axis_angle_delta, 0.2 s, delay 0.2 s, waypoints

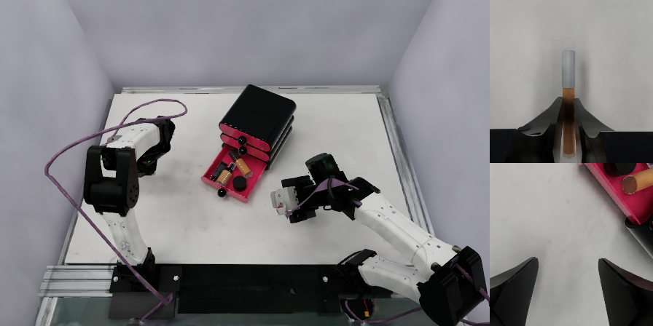R 202 -120 134, 18 64 -74, 90 20 39, 60. L 332 373 71, -4 73 -68, 100 4 -2, 13. Camera -163 1 959, 51 2 -86, 1 -100 -2

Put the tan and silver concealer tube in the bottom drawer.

right position: 0.0 0.0 0.0; rotation: 0.07 -0.38 0.92 0.2; gripper: 6.0
left position: 1.0 -5.0 2.0; rotation: -0.07 -0.09 -0.99 21.5; gripper: 0.0
